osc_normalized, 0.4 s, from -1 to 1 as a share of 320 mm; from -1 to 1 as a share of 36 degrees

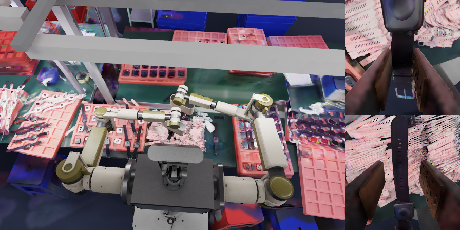R 499 -25 211, 4 -2 -100, -41 -91 0, 38. L 374 30 184, 2 6 -100, -44 -89 -7, 20. Camera -128 2 1357, 47 2 -88, 7 -100 1

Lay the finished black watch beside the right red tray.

[0.000, 0.000, 0.000, 0.000, 0.000, 0.000, 0.10, 0.003, -0.001, 0.057, -0.001, 0.002, -0.026, 0.66]
